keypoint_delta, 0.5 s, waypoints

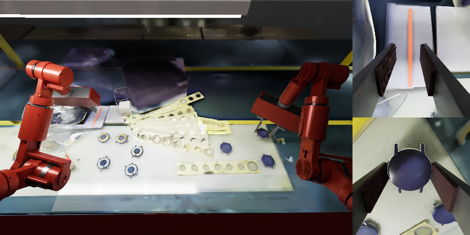R 364 578 395, 0 100 1, 79 0 -62, 48. L -374 553 498, 0 93 36, 100 0 -1, 27. Base. Head 0 50. Camera 617, 0 77 64, 100 0 0

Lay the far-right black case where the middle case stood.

R446504457504500494496500502 L500501499496499502505500502 B500500500 E500500
